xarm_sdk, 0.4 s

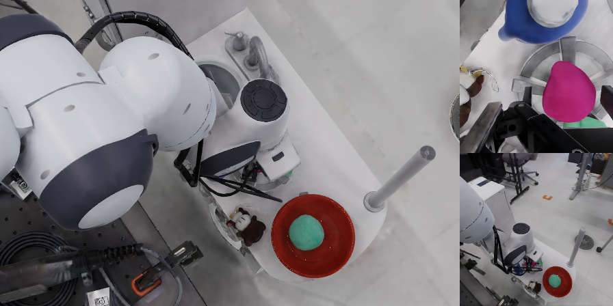R 570 5 53, -1 0 -100, 71 71 0, 73. Camera 373 -220 1232, 13 21 -97, 85 -53 0
arm.set_servo_cartesian([570.1, 4.6, 52.5, -179.8, -0.2, 135.1])
arm.set_gripper_position(706)

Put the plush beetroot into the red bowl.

arm.set_servo_cartesian([575.2, 5.3, 44.9, -180.3, 0.1, 135.0])
